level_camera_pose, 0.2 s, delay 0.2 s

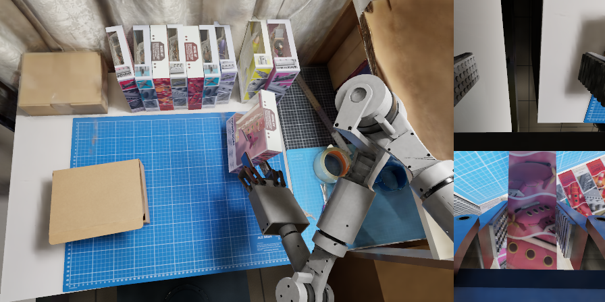R 148 644 178, -20 51 84, -93 -35 0, 37. L -489 617 84, 1 100 -1, 99 -1 13, 81. Camera 775, 12 95 29, 99 -13 0
R537661295480551584407465500037 L378654271501600499599499513081

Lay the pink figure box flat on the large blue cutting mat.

R536658299463547580434426512033
